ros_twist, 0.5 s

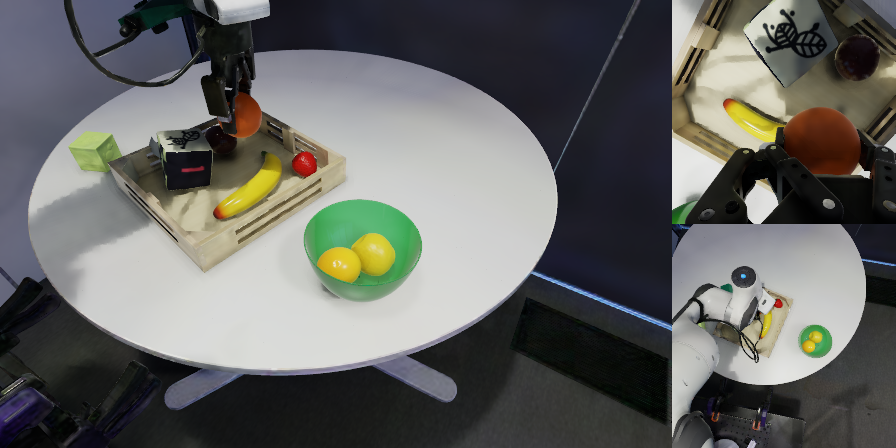R 641 -1 125, 1 5 -100, 93 38 3, 67. Camera 246 -438 444, 60 38 -70, 54 -84 1

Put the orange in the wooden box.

twist: {linear: {x: 0.002, y: 0.030, z: -0.131}, angular: {x: -0.02, y: -0.01, z: 0.14}}
gripper: {position: 0.027}
